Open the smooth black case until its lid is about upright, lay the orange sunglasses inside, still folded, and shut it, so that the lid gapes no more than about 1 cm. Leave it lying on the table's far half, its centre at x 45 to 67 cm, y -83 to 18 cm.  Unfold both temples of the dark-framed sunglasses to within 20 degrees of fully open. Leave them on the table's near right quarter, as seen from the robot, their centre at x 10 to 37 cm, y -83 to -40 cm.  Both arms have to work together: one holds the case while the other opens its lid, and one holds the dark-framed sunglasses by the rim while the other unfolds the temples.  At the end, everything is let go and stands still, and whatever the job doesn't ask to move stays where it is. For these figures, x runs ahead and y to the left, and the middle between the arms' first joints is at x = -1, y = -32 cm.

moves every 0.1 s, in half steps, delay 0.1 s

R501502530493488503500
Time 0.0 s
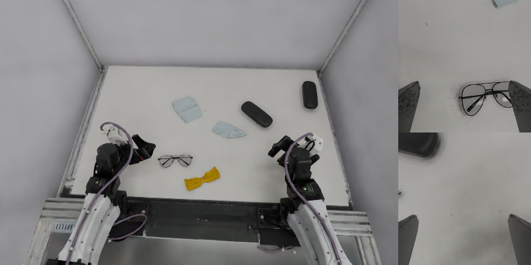C560 R580714353524543587586533461091 L441714357529541587585447497091

R501504560485476504500
R502500566485474504500
R493472589494462505500
R485444610508454506500
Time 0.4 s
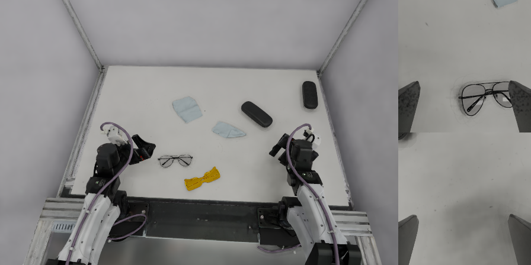C560 R582725356518561577586528457091 L441714357529541587585447497091

R487432607515458503500
R494442611510458503500
R492462603503454502500
R495454593506460502500
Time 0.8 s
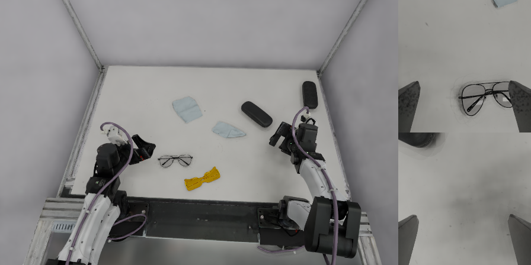C560 R580723368502566575590531470091 L441714357529541587585447497091

R499460598503458500500
R495466595499456502500
R498470582497462500500
R499480580492460501500
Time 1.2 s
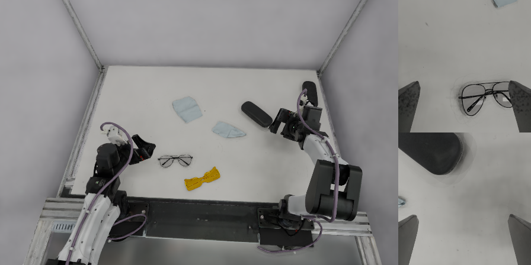C560 R580721382487569571593533485091 L441714357529541587585447497091

R497486572487458501500
R499484563488464499500
R499488566486462499500
R497492562481458499500
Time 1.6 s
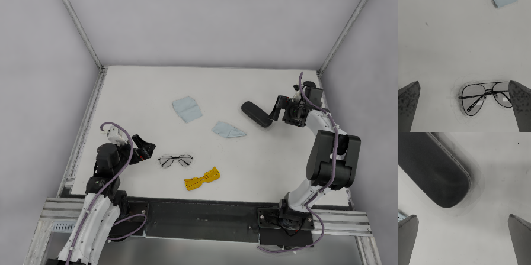C560 R580721395476574563595533497091 L441714357529541587585447497091

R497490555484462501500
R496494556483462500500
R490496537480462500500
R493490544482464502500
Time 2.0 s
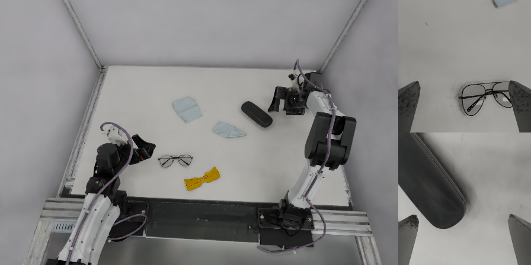C560 R581722406468579552594532509091 L441714357529541587585447497091

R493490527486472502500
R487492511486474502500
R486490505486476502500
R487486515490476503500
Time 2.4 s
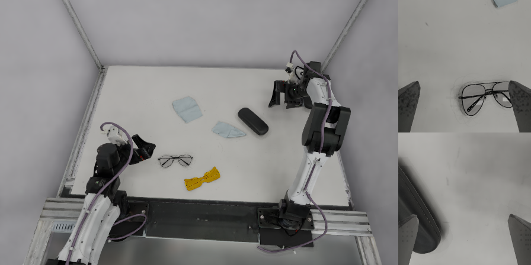C560 R582723412464583544593532516091 L441714357529541587585447497091

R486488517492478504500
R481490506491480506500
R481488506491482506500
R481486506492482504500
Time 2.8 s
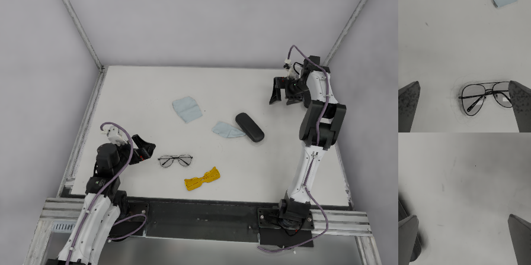C560 R583724417462585537592532521091 L441714357529541587585447497091

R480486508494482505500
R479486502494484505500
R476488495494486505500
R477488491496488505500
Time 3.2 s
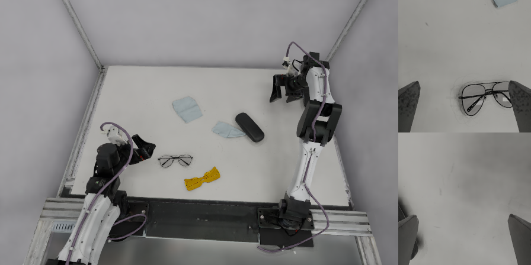C560 R584724420461586534591533524091 L441714357529541587585447497091

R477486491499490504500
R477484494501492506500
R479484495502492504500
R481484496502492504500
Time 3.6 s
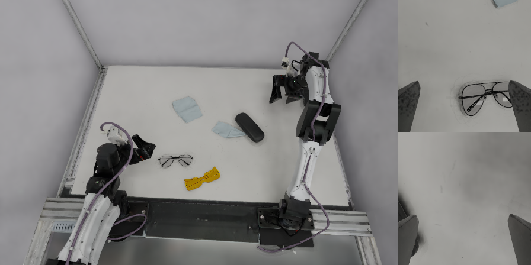C560 R583724419460586531591534525091 L441714357529541587585447497091

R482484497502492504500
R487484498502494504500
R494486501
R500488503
